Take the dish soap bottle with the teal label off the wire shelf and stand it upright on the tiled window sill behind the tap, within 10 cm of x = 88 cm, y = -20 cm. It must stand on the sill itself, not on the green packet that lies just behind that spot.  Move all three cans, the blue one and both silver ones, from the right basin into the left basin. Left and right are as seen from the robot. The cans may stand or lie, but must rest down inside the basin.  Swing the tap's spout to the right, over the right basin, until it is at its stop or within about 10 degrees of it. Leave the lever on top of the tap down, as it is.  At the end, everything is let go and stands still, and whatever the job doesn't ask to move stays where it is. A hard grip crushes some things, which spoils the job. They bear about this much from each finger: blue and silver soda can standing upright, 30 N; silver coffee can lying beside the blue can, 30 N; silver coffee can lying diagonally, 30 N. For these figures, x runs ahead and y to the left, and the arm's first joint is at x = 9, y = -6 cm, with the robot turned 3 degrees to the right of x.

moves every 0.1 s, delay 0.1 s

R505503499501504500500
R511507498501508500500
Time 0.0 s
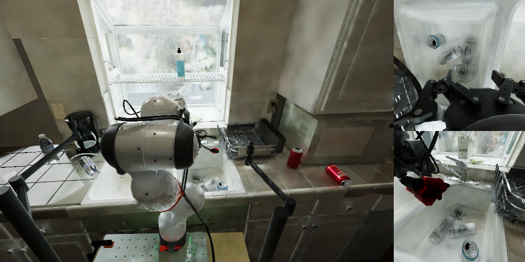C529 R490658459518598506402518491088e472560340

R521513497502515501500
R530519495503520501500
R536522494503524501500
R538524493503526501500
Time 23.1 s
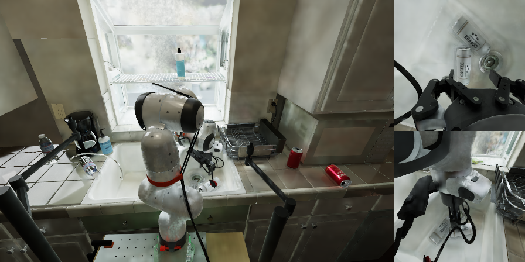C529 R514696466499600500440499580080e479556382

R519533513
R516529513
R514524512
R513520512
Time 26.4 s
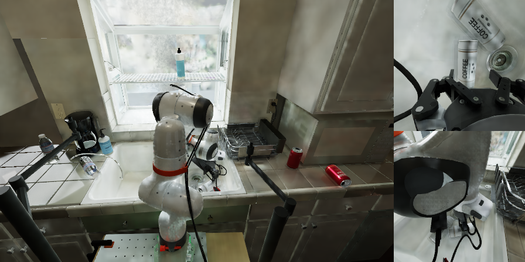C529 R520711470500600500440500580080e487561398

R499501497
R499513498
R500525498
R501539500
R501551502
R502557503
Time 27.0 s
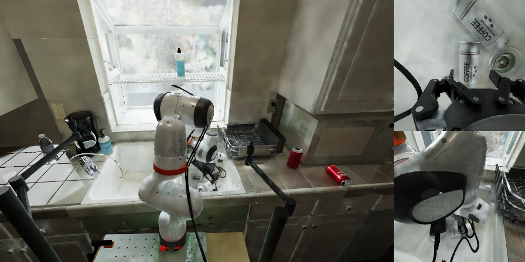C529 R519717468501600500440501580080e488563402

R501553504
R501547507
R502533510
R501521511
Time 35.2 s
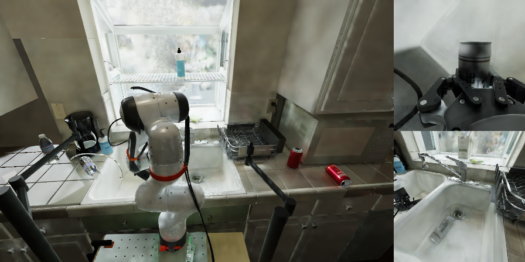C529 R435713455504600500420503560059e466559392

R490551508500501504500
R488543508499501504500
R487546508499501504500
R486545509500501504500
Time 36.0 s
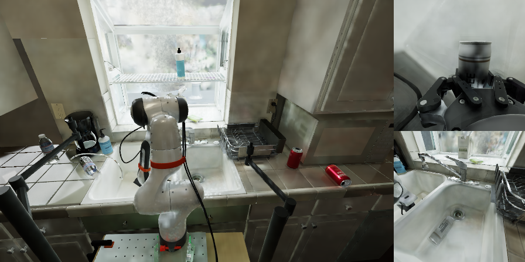C529 R435735455502600499421502561059e463570416

R490526508
R491522508
R492519507
R492518506
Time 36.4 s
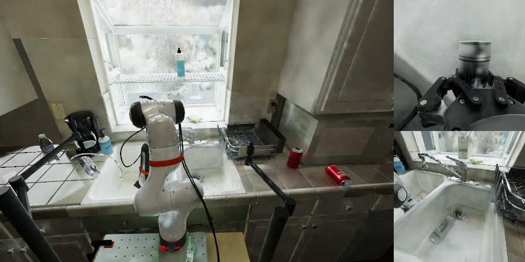C529 R434740456502600499421502561059e460575421

R492518505
R492518505
R492515505
R493512505
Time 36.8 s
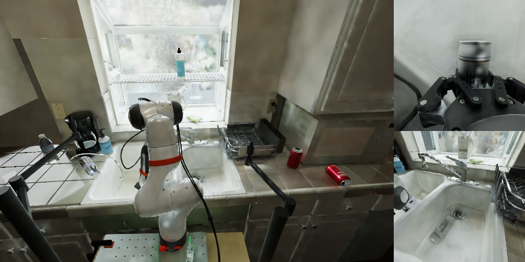C529 R434743456502600499421502561059e458577423

R493509505
R493508505
R494506504
R496505502
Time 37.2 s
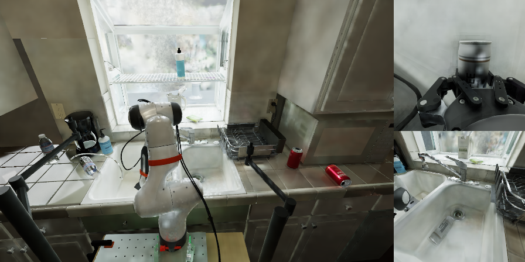C529 R433745457501600500421501561059e457579424

R498503501
hold
hold
hold
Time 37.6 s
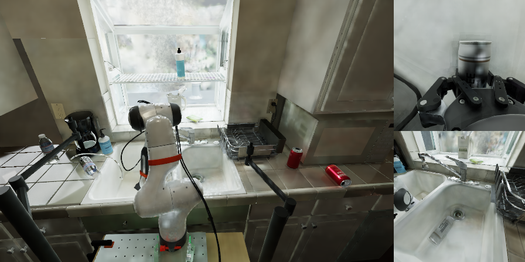C529 R432746457500600500421500561059e456580425

R500498500
R500498500
R500498500
R500498500
R500498500
R500498499
R500498500
R500498500
R500498500
R500498499
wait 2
R501499498
R501500498
R501500498
R501500498
R501500498500500500511
R501499498500500500511
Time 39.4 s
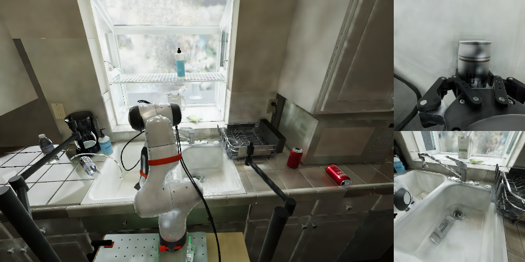C529 R432746457500600500421500561061e456580425

R501499499500500500509
hold
R500487500
R500475500
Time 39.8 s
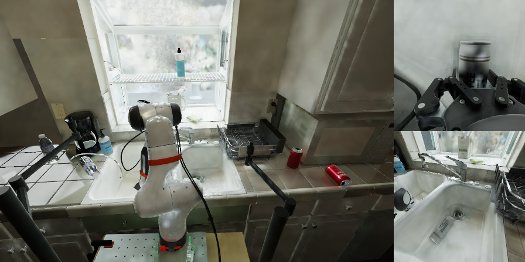C529 R432745457500600500421500561070e458578424

R501452500
R503433500
R506419500
R510412499
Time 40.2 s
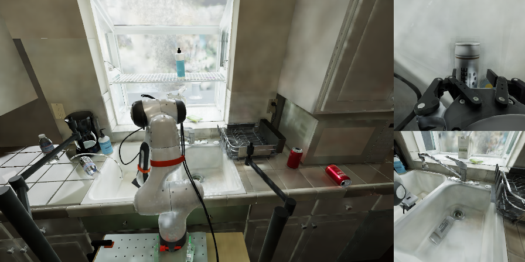C529 R429731458499600499422499563070e463570413

R512411497501498498500
R511412495501497498500
R510413495501496498500
R507413496501496499500
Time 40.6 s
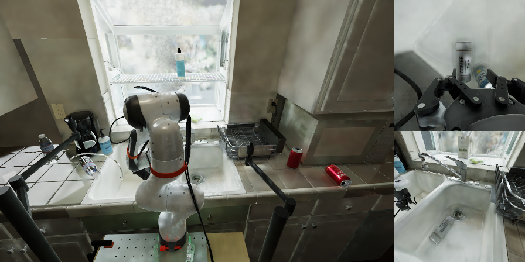C529 R431706458500600498422501563070e466558387

R510420499501495501500
R511427500501493503500
R518442504500488507500
R524456507499484510500
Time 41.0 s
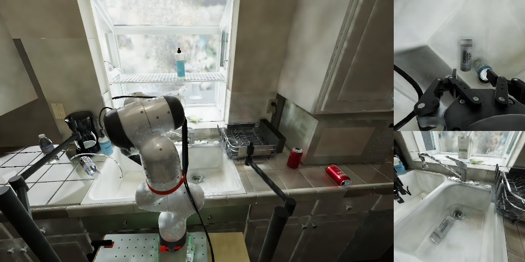C529 R436685457501600500420501560070e465556363

R532473510498481512500
R536487511497480513500
R529495510497483512500
R531499510498484511512
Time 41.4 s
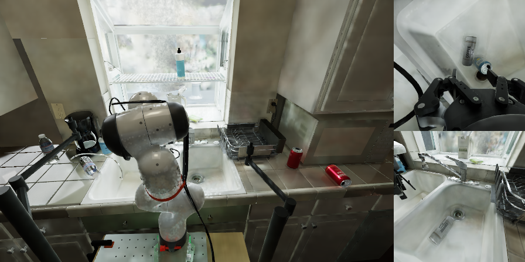C529 R448678458492600497411494546070e468556356

R533500511498484511512
R535500512498485510509
R540500513498486510500
R542500515498487509500
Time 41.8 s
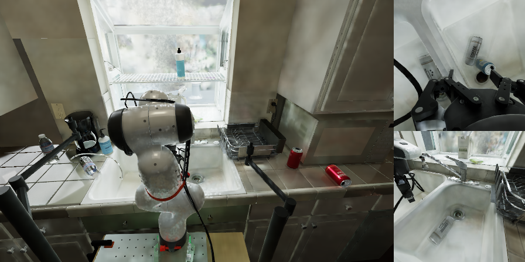C529 R459679459485599494407488534082e471556358

R545499516498488508500
R535499516499490506500
R538501516499490505500
R541502516498489505500
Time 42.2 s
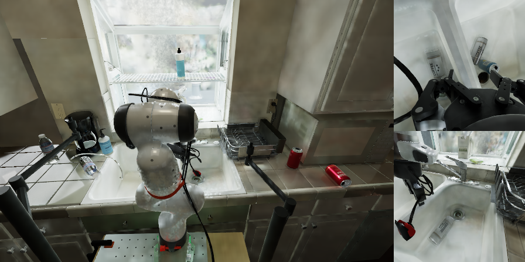C529 R470678460480598492405482526082e473555362

R548503516498489506500
R540502516498491505500
R541508516499491504500
R542514516499490504500
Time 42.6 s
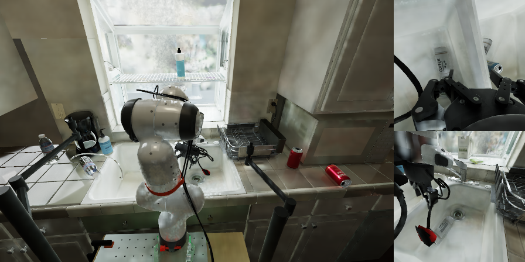C529 R481679461476597490404478520082e475555367

R540515515499490504500
R541524514498491504500
R540531514498492504500
R534529514498493503500
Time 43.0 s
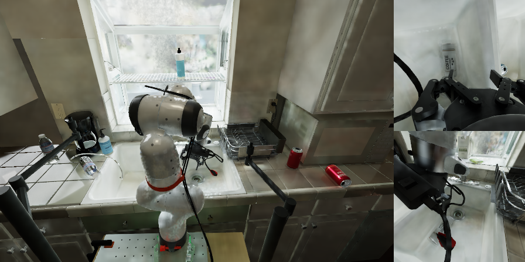C529 R490684461473596487404475513082e478555374

R529537514499494502500
R524543516500495502500
R521545516501495501500
R517544516502496501500
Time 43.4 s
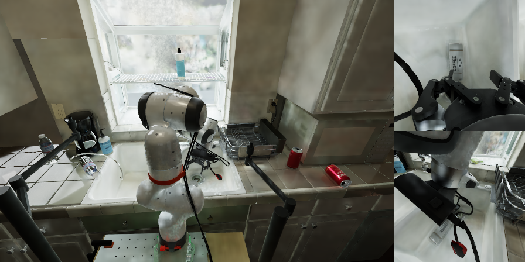C529 R496693461473595484404474510082e481557384

R513540516502498502500
R511534515502499502500
R510529515503499501500
R510524515503499501500
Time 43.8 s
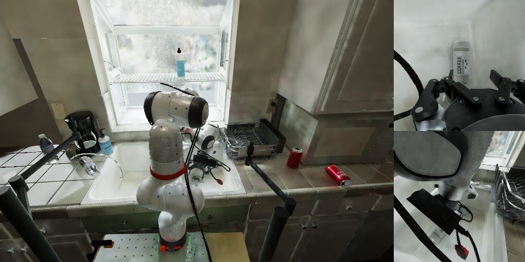C529 R497703461472595483404474509082e482559392

R509521515503499501500
R508519515503499501500
R508518515503499501500
R507518514503499501500
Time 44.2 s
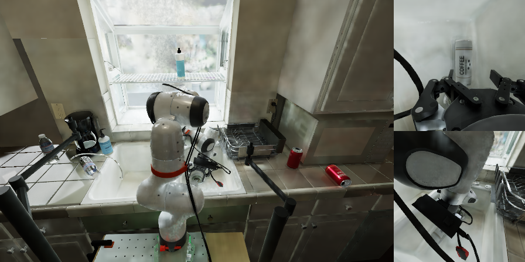C529 R497706462473595483404474509082e483560396

R507518514503499501500
R506515514503499501500
R506513514503499501500
R506510514503499501500
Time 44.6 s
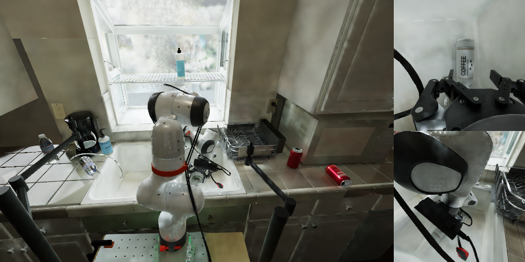C529 R498709462472595482404474509082e483561398

R506509514503499501500
R506508514503499501500
R506508514503499501500
R505507511
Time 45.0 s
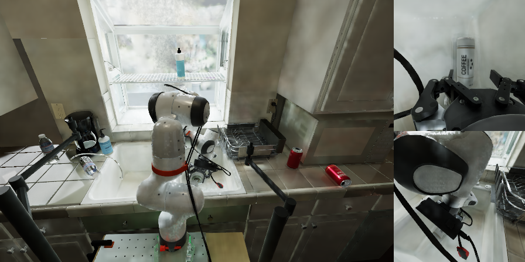C529 R498709463472595484404473508082e484561399

R504506507
R503504504
R501501501
hold
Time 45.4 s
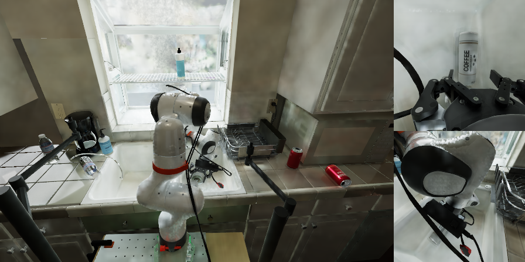C529 R499712465472595484404473507082e485562402

R499498499
R499497499
R499497499
R499498499
R499498499
R499498499
R499498499
R499498499
R499498498
R499499498
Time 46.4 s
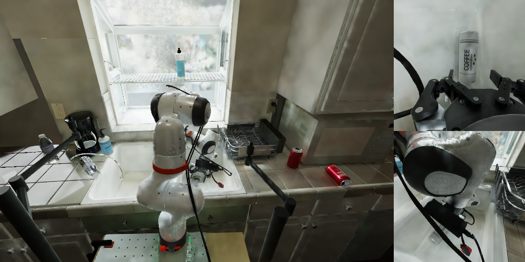C529 R499711466472595485404473507082e485562402

R499499497
R499500497
R499500497
R499500498
hold
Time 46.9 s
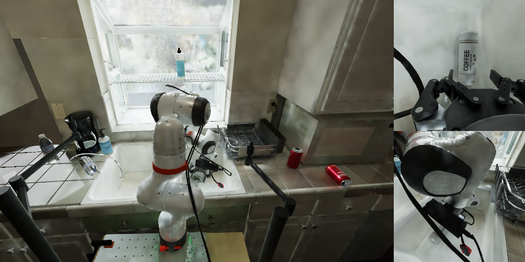C529 R499711465472595485404472507082e485562402

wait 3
R498508499
R496516498
R492530497
R489542497
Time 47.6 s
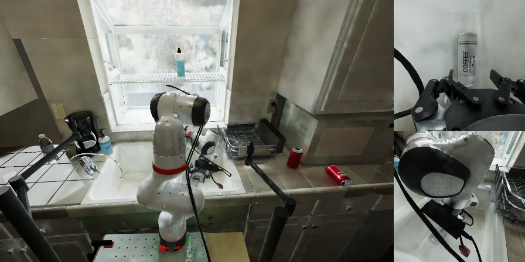C529 R498713464471595485404472508082e485563403

R492539498500500500500
R492543498
R493544498
R494540499
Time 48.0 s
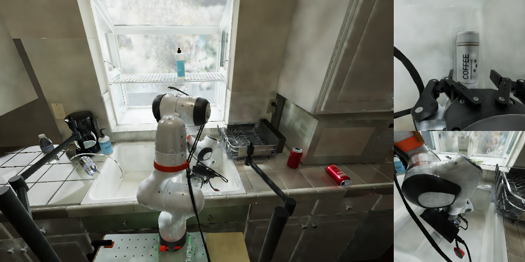C529 R494723463471595486404472510082e485566409

R495536499
R498525500
R500516502
R502510504
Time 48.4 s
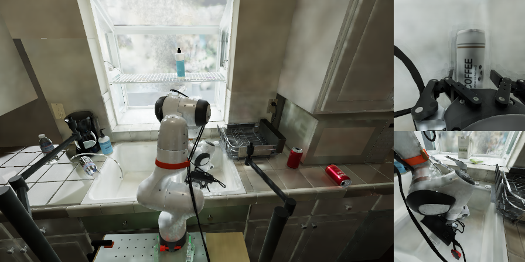C529 R492730461471595485404473510082e486569414

R503507506
R503506506
R502506505
R502506504500499500476
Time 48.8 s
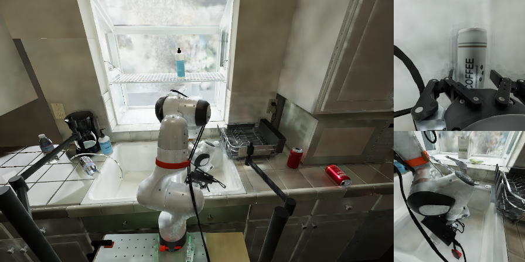C529 R493730462471595485404472508082e486570415

R501504502500500500476
R501502501500500500479
R500500500500500500488
hold
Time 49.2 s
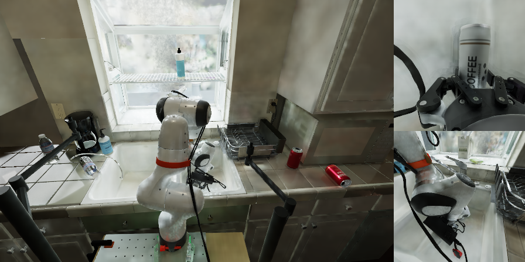C529 R493732463472595485404472508059e486571416

hold
R502491500
R504484501
R510465504
R515446505
